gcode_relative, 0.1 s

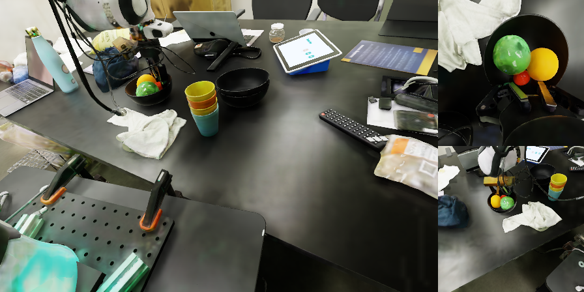R 650 197 40, 0 1 -100, 61 79 0, 51. Camera 43 -297 425, 63 32 -71, 33 -94 -13

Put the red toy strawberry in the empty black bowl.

G91 G1 X0.2 Y-0.3 Z11.3 A0.0 B0.0 C0.0 S51.2
